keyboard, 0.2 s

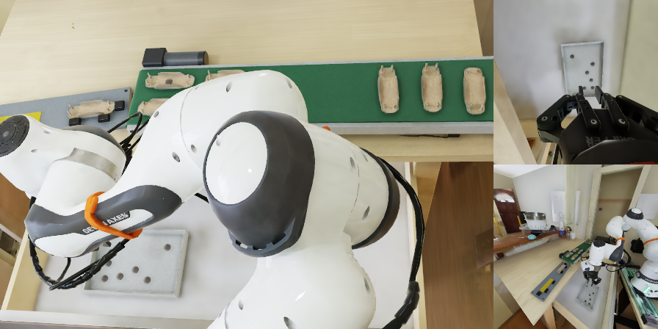R -428 902 407, 1 100 0, -18 0 -98, 31. Camera 848, -15 85 50, 98 17 0

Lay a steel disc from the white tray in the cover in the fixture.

> d3 f46 s7 x1
